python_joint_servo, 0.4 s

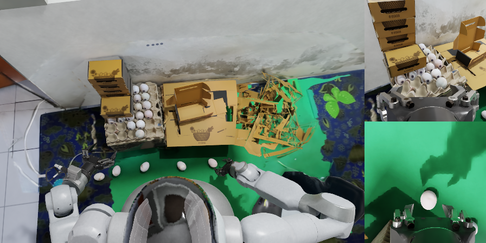R joints -31 29 -55 100 -130 24 -7, 309 -197 79, 27 30 -91, -75 66 -1, 61. L joints 110 -81 -74 -136 -13 35 45, 296 330 381, 77 -22 -60, -27 -96 2, 97. Camera 72 -9 1478, 32 2 -95, 8 -100 1
right.servo_j([-0.544, 0.515, -0.967, 1.753, -2.273, 0.418, -0.125])
right.gripper.move(0.061)
left.servo_j([1.920, -1.409, -1.288, -2.371, -0.224, 0.612, 0.793])
left.gripper.move(0.097)

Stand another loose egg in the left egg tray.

right.servo_j([-0.550, 0.579, -0.970, 1.681, -2.269, 0.411, -0.127])
right.gripper.move(0.062)
